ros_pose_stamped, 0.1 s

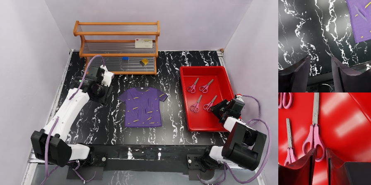R 298 -395 30, 75 -10 -66, -51 -73 -46, 19. L 262 232 174, 38 -12 -92, -31 -95 0, 38. Camera -142 32 947, 51 2 -86, 2 -100 -1
right_pose: {position: {x: 0.2981, y: -0.3954, z: 0.0304}, orientation: {x: -0.840, y: 0.352, z: -0.400, w: 0.105}}
right_gripper: {position: 0.0187}
left_pose: {position: {x: 0.2617, y: 0.2320, z: 0.1741}, orientation: {x: 0.967, y: -0.154, z: 0.201, w: 0.032}}
left_gripper: {position: 0.0380}

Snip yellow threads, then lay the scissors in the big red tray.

right_pose: {position: {x: 0.2873, y: -0.4030, z: 0.0672}, orientation: {x: -0.845, y: 0.344, z: -0.397, w: 0.100}}
right_gripper: {position: 0.0175}
left_pose: {position: {x: 0.2616, y: 0.2317, z: 0.1741}, orientation: {x: 0.967, y: -0.155, z: 0.201, w: 0.033}}
left_gripper: {position: 0.0386}
